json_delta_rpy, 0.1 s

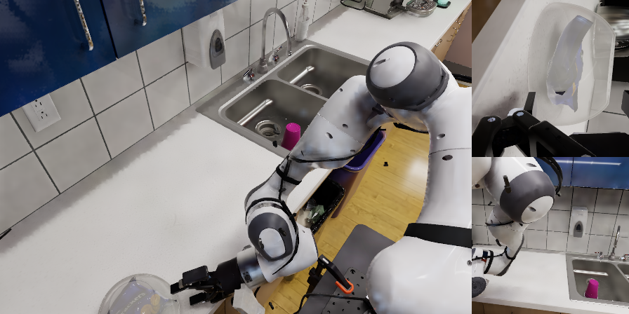R 436 164 64, 58 71 -39, 27 29 92, 87. Camera 130 334 881, 44 -54 -72, -78 -63 0

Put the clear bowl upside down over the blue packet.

{"arm": {"position": {"x": -4.8, "y": -5.7, "z": 15.0}, "rotation": {"roll": -0.1, "pitch": 0.1, "yaw": 0.0}}}
